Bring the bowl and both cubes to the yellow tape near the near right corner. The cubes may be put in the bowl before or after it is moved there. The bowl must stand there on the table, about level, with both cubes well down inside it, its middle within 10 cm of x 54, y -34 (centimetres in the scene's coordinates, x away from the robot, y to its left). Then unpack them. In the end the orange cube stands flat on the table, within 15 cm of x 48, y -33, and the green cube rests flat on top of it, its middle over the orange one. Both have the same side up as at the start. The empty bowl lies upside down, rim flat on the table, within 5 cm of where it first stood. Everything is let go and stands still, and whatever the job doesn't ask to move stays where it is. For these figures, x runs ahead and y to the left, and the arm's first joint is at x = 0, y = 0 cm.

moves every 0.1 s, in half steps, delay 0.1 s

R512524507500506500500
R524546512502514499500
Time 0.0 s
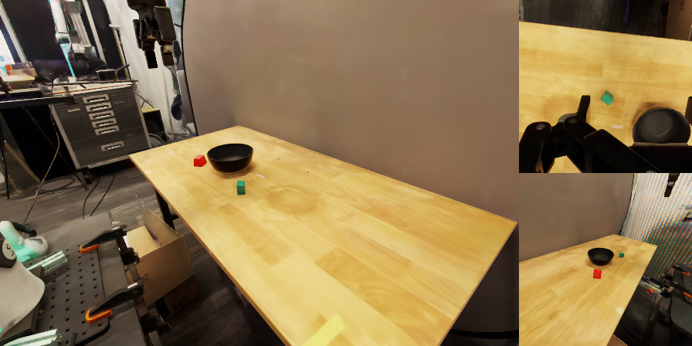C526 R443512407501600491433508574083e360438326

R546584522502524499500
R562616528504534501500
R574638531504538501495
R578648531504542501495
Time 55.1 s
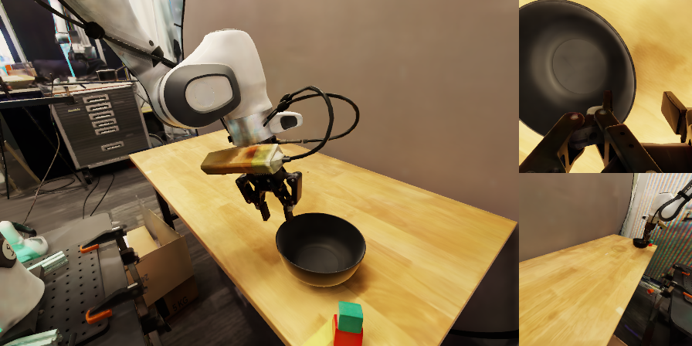C526 R504584361520597489414523545047e406446342

R498492499
R498492499
R498494499
hold
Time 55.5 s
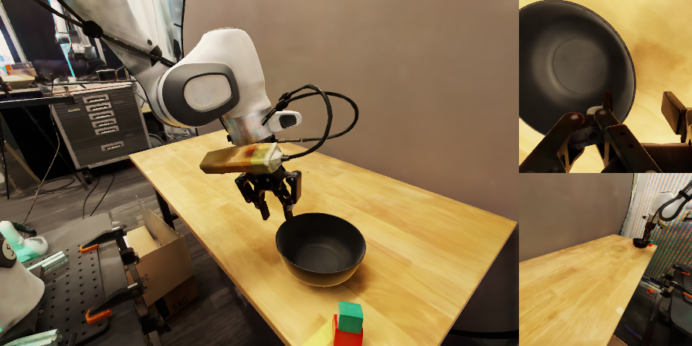C526 R504583361521597489414523546046e406446341

hold
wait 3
R505528494
R508554491
R516576489499500502488
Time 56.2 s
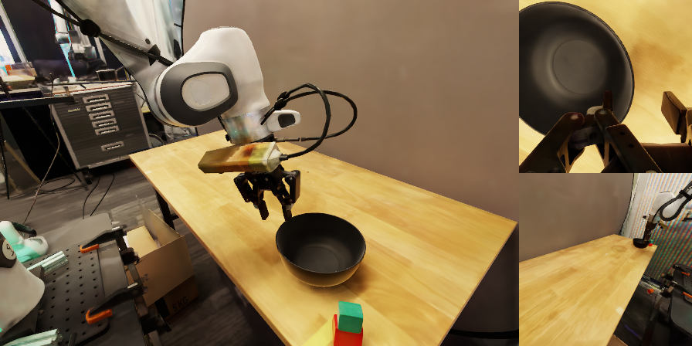C526 R503583360520597489414523546047e406446341

R522594491499500502488
R524576495500500500490
R527554498
R528530502
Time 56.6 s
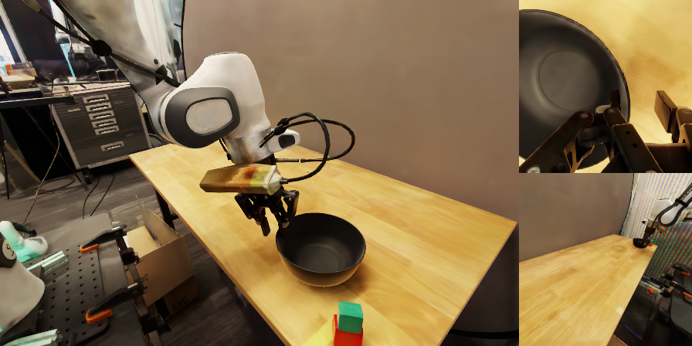C526 R502592359519598489414522545034e411449343

R528514502
R526508503499500498466
R523510501499500498466
R519512501500500500468
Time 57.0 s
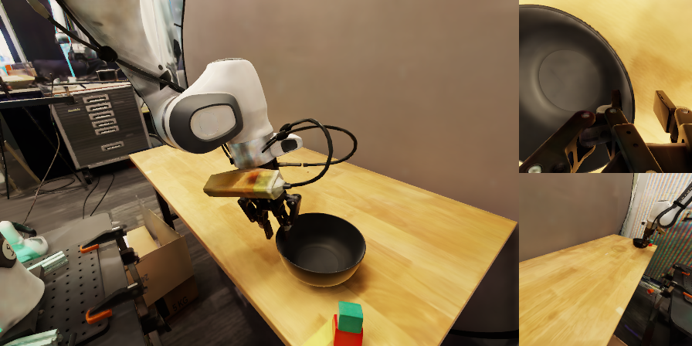C526 R504594359520597489414523545028e413450344

R512514499500500500477
R506510500500500500486
R502504501500500500495
R496504501
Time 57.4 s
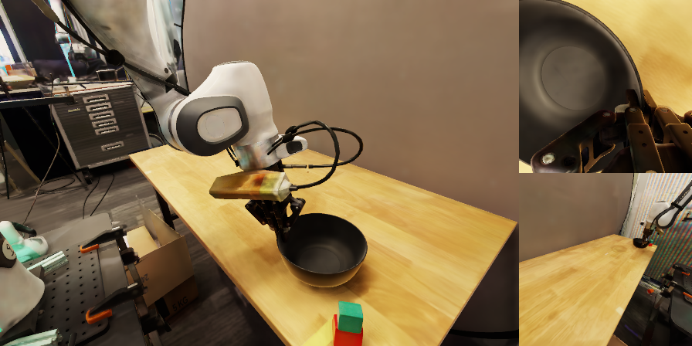C526 R506595359520597488414523545005e415452345

R496504501
R494480502
R495454504
R487416520505502509496
R480378537509506516496
R463356573517510530496
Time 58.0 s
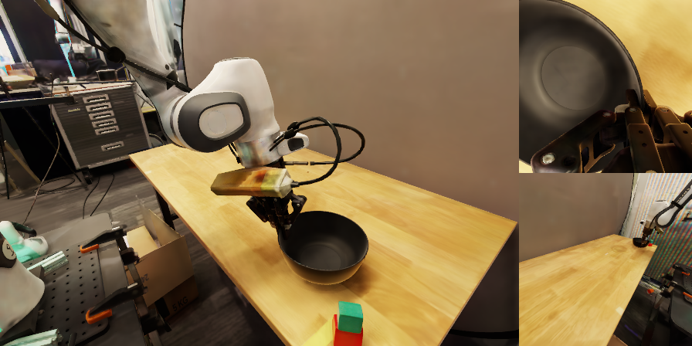C526 R507592360519598489414522546005e414451344

R447350605524510541496
R436370629531510549496
R433392642534510553496
R438414643537512554496
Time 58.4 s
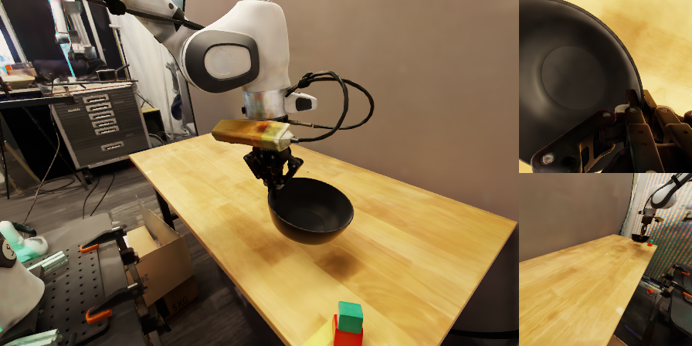C526 R502574374500600499417501555005e407447342

R443426642539512553496
R452434641540512553496
R456438642545512554496
R458442641547512553496
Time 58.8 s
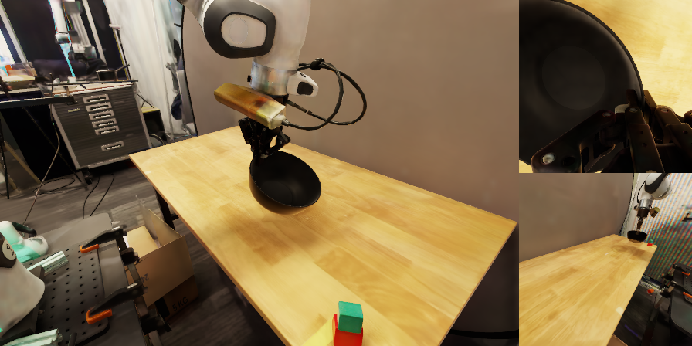C526 R494564394476595517426470560005e409448344

R460442641548512551496
R461442638548512551496
R459440639549512548496
R458440635551512547496
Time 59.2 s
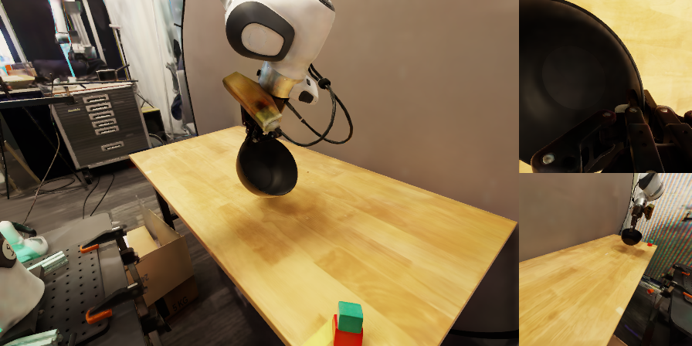C526 R488559413457581539442441557005e416453346

R458440633551512547496
R457442629553512547496
R456442627555514544496
R455442624556514542496
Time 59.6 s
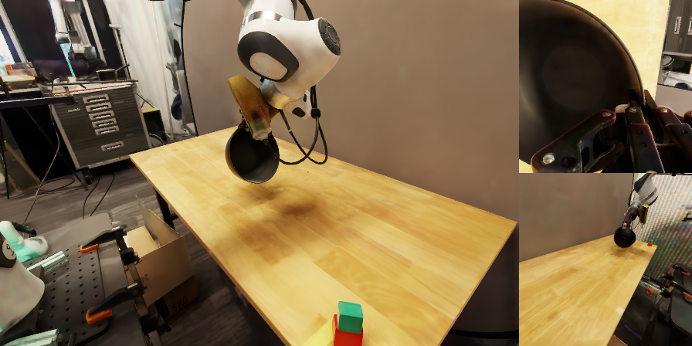C526 R483555432445558560463419546005e423458347

R452440620558514541496
R451444617559514539496
R448448613561514536496
R445456610563514536496
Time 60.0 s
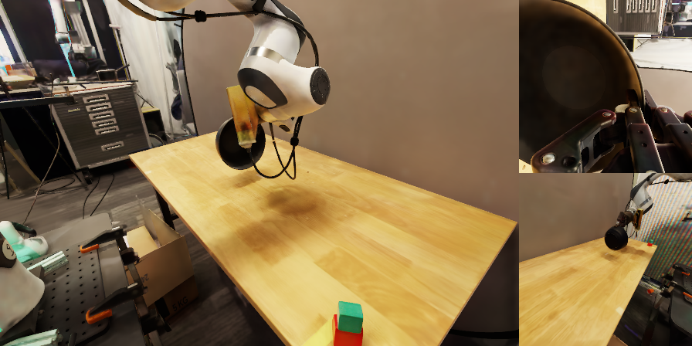C526 R477551449443530576485405526004e429464348

R442462607564516533496
R440476603563516531496
R443488598563518531496
R453512581555516525496
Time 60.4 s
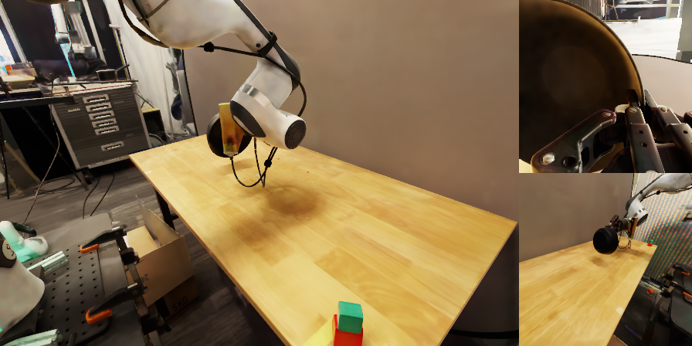C526 R469551466447499585503400501004e435473351

R463534565550514521496
R479538544537510512496e543594519
R493534533527506507496
R503518524519504501496
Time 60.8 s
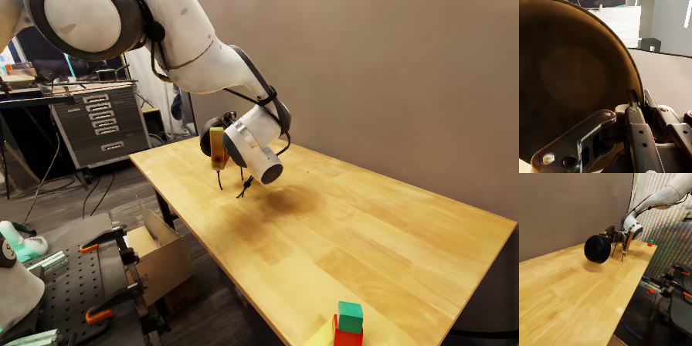C526 R462561475453479586514402484004e442486354

R508506519514502498496
R504498515509500495496
R498496513507498494496
R491502513504496493496
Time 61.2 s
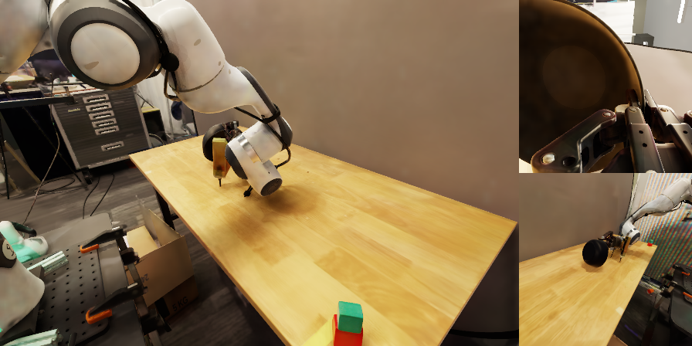C526 R464566476455476586515403481004e445493355

R487508512502496493496
R487508512502496493496
R486508510502496493496
R486508510502496493496
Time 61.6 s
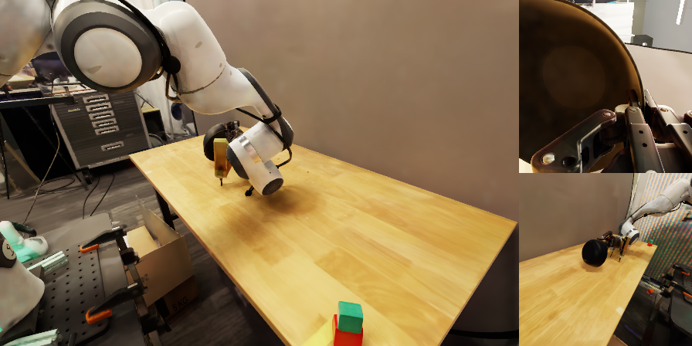C526 R464567477455476586514403480004e445494355

R486508508500498494496
R486508508500498494496
R486508508500498494496
R486508508500498494496
R486508508
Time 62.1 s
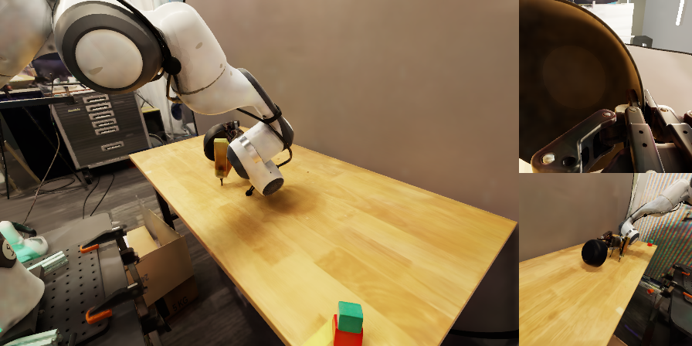C526 R464567477455476586514403480004e445494356

R487508506
R489508505
R490508503
R492508500
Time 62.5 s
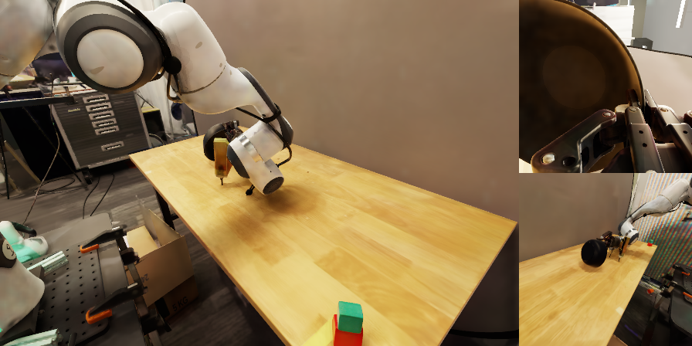C526 R464566478454476585513403480004e445494356

R492508500
R497508490496500495514
R503510480492500494500
R508516471486500489506
R513512465484500488500
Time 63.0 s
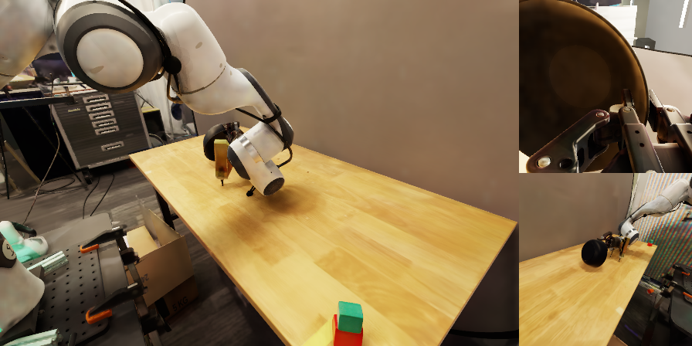C526 R464568477454478586512403481015e445494356

R512512461479498485500
R509512458477498486506
R512516455468500484527
R514522448461500480526
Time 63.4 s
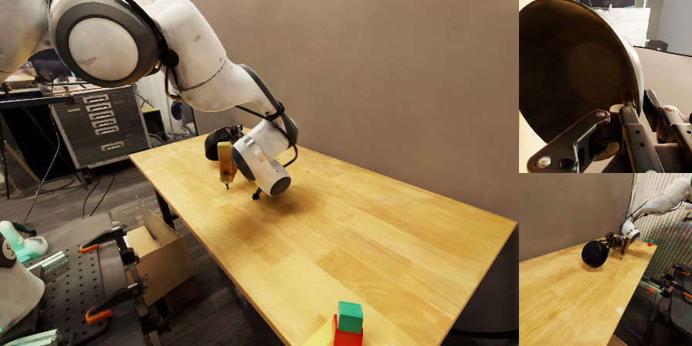C526 R468572473452486587507401488016e444492356

R507514452461500480540
R501504460459498481535
R493506471459498481540
R489508476459498481538
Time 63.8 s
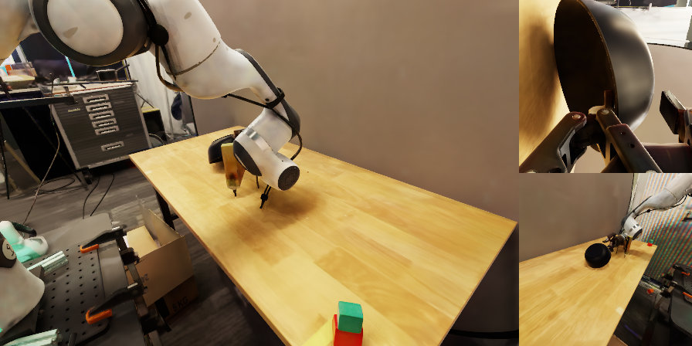C526 R472579466452507588497400506048e442486355

R483516484459500481531
R480522487459500481523
R480526487462500484515
R481526485466500485506
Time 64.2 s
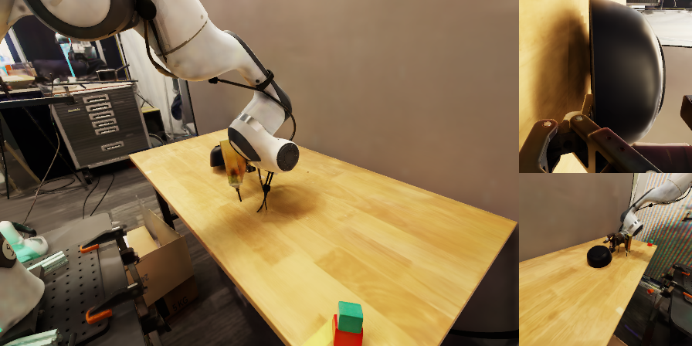C526 R473586466454528584486404525080e437481359

R486520481474502491500
R488514481482502495500
R490506480489502497500
R491502482494502500500
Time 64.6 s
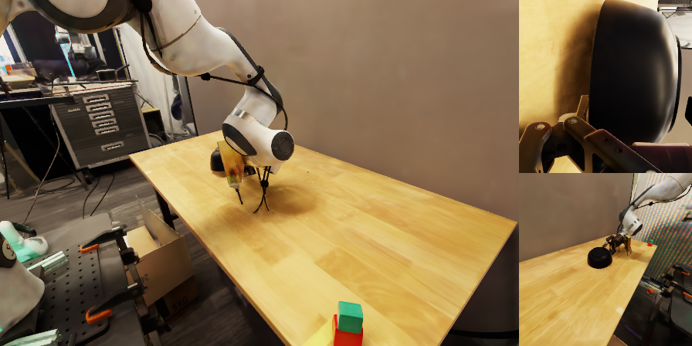C526 R472592465456541580480409536083e435479362

R489498484
R490498488
R489494491
R490492495
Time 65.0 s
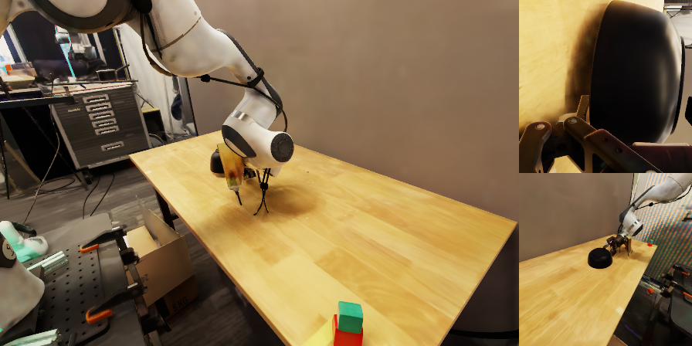C526 R472594463457542580481409537083e435479362

R490490495
R491490496
R491490496
R491490496
R491490496
R491488496
R493488498
